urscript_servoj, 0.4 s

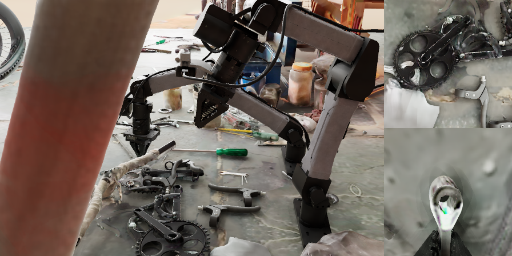R joints 1 150 136 -73 -1 103, 512 -152 15, 5 3 -100, -98 22 -4, 10. L joints 13 77 99 -84 5 10, 275 218 314, 47 2 -88, 2 -100 -1, 94. Camera 206 1013 612, 10 -92 -38, -99 -11 0
servoj([0.0232, 2.6156, 2.3679, -1.2741, -0.0196, 1.8043]) # right
rq_move(227) # right
servoj([0.2183, 1.3435, 1.7210, -1.4651, 0.0909, 0.1798]) # left
rq_move(0) # left

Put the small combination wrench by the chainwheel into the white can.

servoj([0.0064, 2.5977, 2.3694, -1.2927, -0.0189, 1.7869]) # right
rq_move(255) # right
